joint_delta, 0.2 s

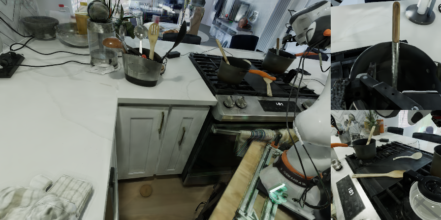R joints -52 33 -25 -81 56 159 126, 279 -834 234, 39 -72 -58, -85 -52 7, 84. Camera 221 625 449, 43 -65 -63, -75 -64 15

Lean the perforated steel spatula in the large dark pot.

R501494501494499503498501
